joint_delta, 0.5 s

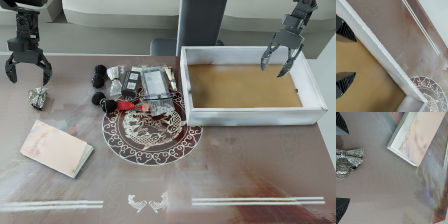R joints 8 -80 36 -74 -73 4 5, 352 -649 101, 58 -12 -81, 5 -98 18, 94. L joints 23 27 -6 -145 -25 70 -46, 335 215 192, 50 -30 -81, -64 -76 -11, 50. Camera 934 -165 864, -54 2 -84, 0 100 3

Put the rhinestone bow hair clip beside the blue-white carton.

R396666512689640502567501 L500500500500500500500501
